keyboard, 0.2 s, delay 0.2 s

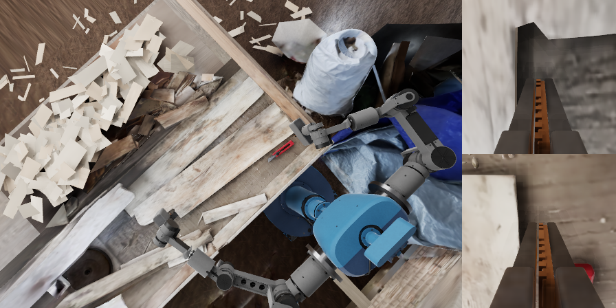R 352 1272 154, -1 100 0, 61 1 -79, 0. L -329 1273 -279, -12 98 15, 60 20 -78, 0. Camera 1306, 0 100 4, 100 0 0

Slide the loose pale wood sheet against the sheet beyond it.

R> f2 L> f3
